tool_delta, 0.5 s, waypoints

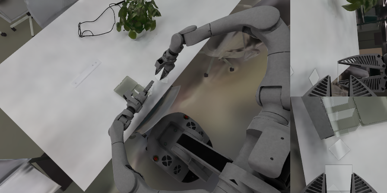R 102 970 448, -25 95 -18, -59 0 81, 43. L 45 952 380, 52 29 80, 25 -95 18, 31. Camera 1093, 0 96 29, 100 0 0

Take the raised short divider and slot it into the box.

R501502498500501499496 L500499569500500500499
